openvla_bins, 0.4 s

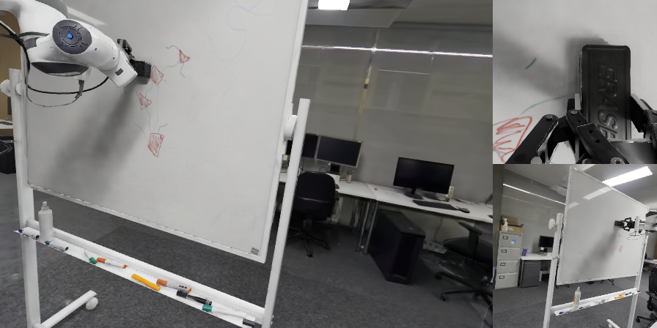R -400 -335 843, -9 -19 98, 14 -97 -18, 51. Camera 685, 13 -97 -21

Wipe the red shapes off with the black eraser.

153 191 128 128 128 128 31
